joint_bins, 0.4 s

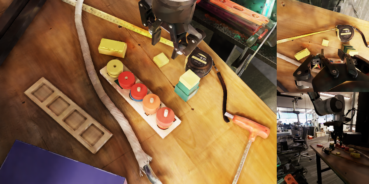R joints -3 1 6 -138 -1 138 5, 486 24 83, -3 -2 -100, 2 100 -2, 46. Camera 780 204 537, -34 -30 -89, -67 75 1

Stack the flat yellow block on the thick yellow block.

126 131 127 125 128 134 151 144
